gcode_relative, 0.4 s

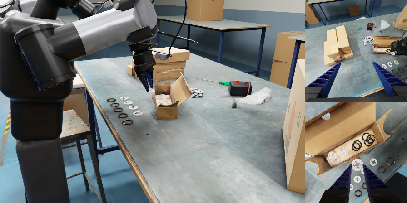R 381 19 85, 22 -23 -95, -72 -69 0, 36. L 340 323 258, 78 -21 -59, -26 -97 -1, 103. Camera -2 -926 439, 36 86 -38, 92 -39 -1

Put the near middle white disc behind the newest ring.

T1 G91 G1 X-54.0 Y-72.3 Z-15.2 A-3.8 B-3.7 C0.4 S25.9
